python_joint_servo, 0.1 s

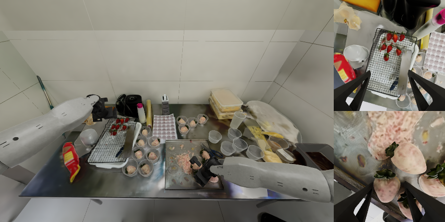R joints -56 -53 99 110 -93 -49 -34, 421 -143 30, 13 11 -99, 68 -74 0, 72. L joints 60 65 -66 -89 126 44 -56, 681 450 269, 41 11 -91, 26 -97 0, 89. Torso joints -176. Base. Camera 151 61 780, 77 1 -64, 1 -100 0
right.servo_j([-0.984, -0.924, 1.720, 1.926, -1.626, -0.854, -0.601])
right.gripper.move(0.072)
left.servo_j([1.044, 1.140, -1.146, -1.552, 2.206, 0.776, -0.971])
left.gripper.move(0.089)
torso.move(-0.176)
base.move(0.000, 0.000, 0.000)

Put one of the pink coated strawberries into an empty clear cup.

right.servo_j([-0.984, -0.923, 1.722, 1.926, -1.622, -0.854, -0.588])
right.gripper.move(0.061)
